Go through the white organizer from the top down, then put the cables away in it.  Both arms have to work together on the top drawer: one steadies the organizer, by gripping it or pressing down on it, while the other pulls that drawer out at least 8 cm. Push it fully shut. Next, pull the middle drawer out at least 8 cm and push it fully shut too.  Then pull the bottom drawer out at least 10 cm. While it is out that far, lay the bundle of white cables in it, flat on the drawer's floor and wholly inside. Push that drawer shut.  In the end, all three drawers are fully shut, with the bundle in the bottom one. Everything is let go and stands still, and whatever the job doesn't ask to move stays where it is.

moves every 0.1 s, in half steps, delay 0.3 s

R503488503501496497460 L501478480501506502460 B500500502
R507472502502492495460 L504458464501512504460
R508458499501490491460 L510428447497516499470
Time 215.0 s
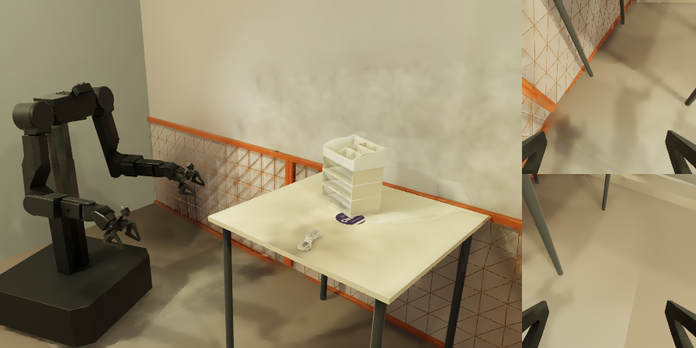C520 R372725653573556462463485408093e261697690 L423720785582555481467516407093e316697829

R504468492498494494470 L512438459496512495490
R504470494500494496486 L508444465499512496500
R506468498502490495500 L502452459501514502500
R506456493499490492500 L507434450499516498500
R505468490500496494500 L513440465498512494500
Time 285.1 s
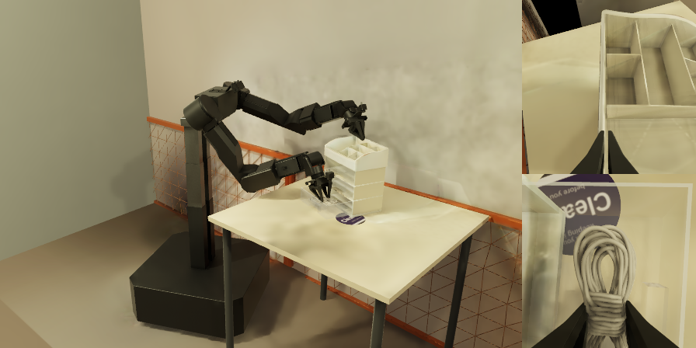C520 R567693682527590466413508452030e488684718 L609635718532562429409501460003e551632813

R505522511504498505490 L496518499
R503516512504498505514 L496520499
R503514512506498505514 L496518499
R503510510505500503511 L496518499
R502510506 L497518503
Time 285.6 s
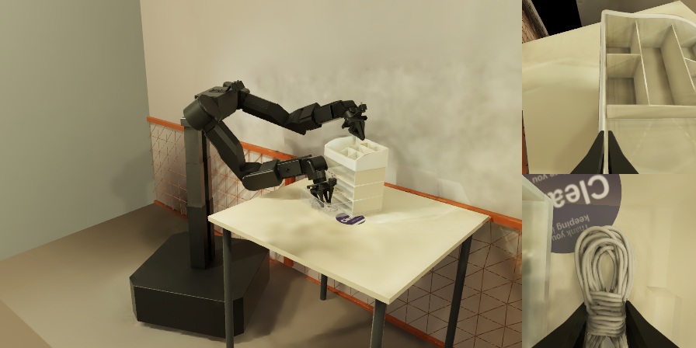C520 R567697682523592469412506452036e490683719 L609635718532562428408501460003e551632813

R502510506 L499518502
R500512506 L497518503
R500510506 L499518502
R499472502486500494500 L497518503
R498436501473500485500 L497518503
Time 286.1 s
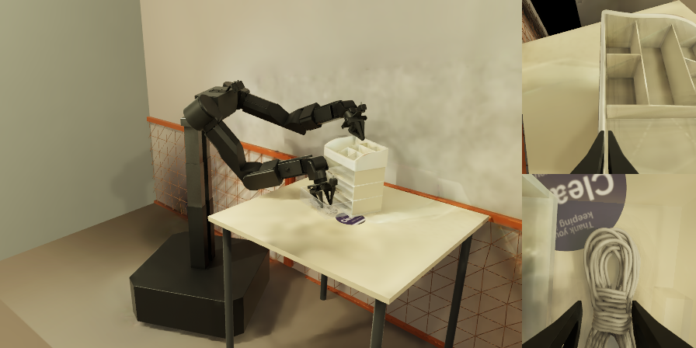C520 R568697683523593470412506452042e490683720 L608635718532562428408501460003e551632813

R496410501465500479500 L497518503
R496400501464502475500 L497518503
R482420495471492477493 L497518503
R466446491477480479493 L497518503
R442472473482472482495 L499518502
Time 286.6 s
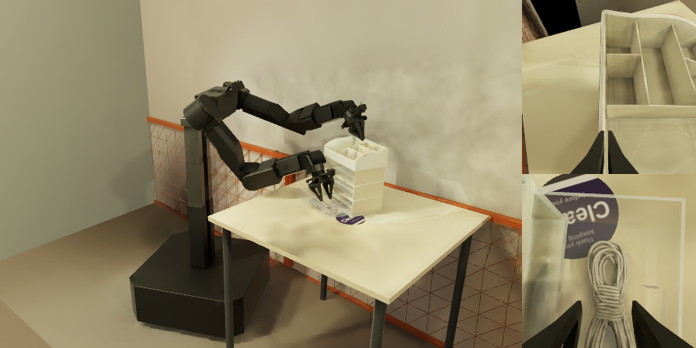C520 R567683682532581451413505452041e485685720 L608635718532562428408501460003e551632813

R427478456482470482500 L497518503
R427478454482470482500 L499518502
R433480463482468482500 L497520503
R448486471484468482500 L499518502
R457492475483470484500 L497518503
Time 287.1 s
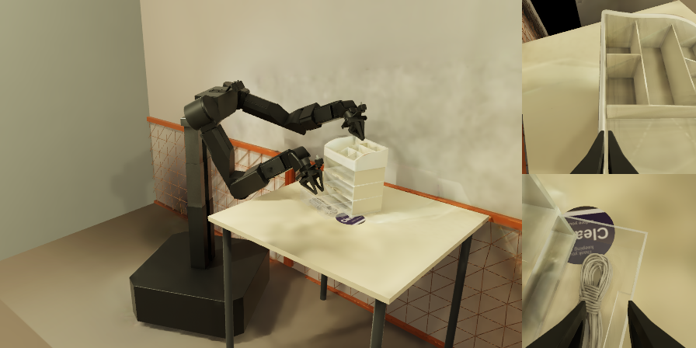C520 R557680678553571454428509431035e471691713 L608635718532562428408501460003e551632813

R468500482484468486500 L499518502
R473506487486466487500 L499518502
R477512484486468487500 L499518502
R482512487484468488500 L499518502
R488522493485470492500 L499518502
